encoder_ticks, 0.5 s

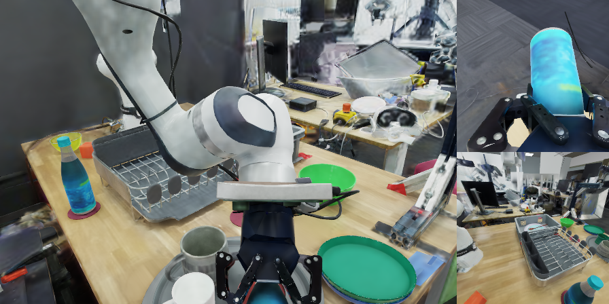R joints 10 37 -32 -118 -35 122 -42, 401 -339 148, -53 -59 -61, -73 68 -2, 66. Camera 236 -520 515, 51 75 -42, 81 -58 -6
2157,2466,1681,708,1650,3440,1571,66

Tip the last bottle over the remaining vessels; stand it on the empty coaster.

2166,2458,1675,687,1648,3443,1574,26
